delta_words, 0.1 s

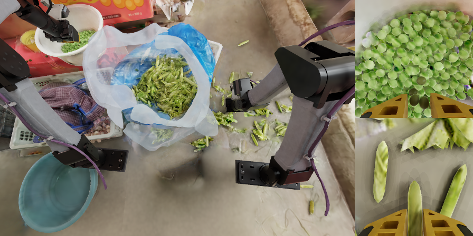R 255 706 275, 4 95 32, 100 -3 -4, 10. L -469 454 498, 2 93 37, 100 -3 3, 17. Camera 737, -5 96 29, 100 5 0

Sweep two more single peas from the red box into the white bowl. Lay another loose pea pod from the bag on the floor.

R down 7 away 14 tipaway 2 tipleft 1 close 1 L left 1 away 15 tipaway 4 ccw 2 tipleft 1 close 2
